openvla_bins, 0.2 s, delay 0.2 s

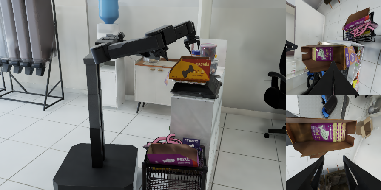R 341 -286 1822, 31 89 33, 94 -22 -28, 51. L 166 -248 1922, 53 80 -29, -71 61 37, 0. Base. Camera 659, 0 -94 -34

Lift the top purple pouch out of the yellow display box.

128 128 128 128 128 128 128 128 128 128 128 128 128 0 136 128 129
